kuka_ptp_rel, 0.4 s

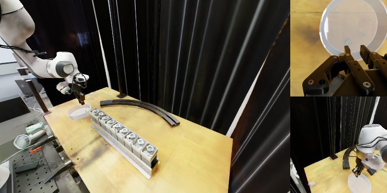R joints 19 20 12 -134 -9 154 35, 433 283 95, -1 3 -100, -5 100 3, 27. Camera 250 -518 501, 65 58 -48, 66 -75 -2

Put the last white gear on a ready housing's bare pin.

PTP_REL {A1 0.73, A2 2.13, A3 -0.91, A4 0.67, A5 -0.56, A6 1.25, A7 0.32}
GRIP(26.6)
